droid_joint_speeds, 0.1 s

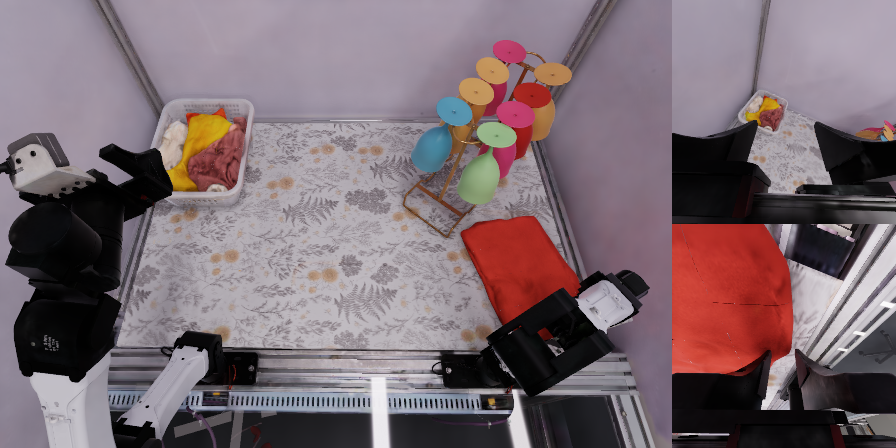R joints -61 69 34 -46 2 14, 84 -448 27, 5 -15 -99, -96 -26 -1, 38. L joints -6 43 89 -46 -18 -20, 192 328 488, 98 22 1, 20 -92 33, 91. Camera -163 9 936, 50 2 -86, 1 -100 -2

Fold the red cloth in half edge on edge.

[0.00, -0.01, 0.03, -0.04, 0.00, -0.01, 1.00, 0.00, 0.00, 0.00, 0.00, 0.00, 0.00, 0.00]
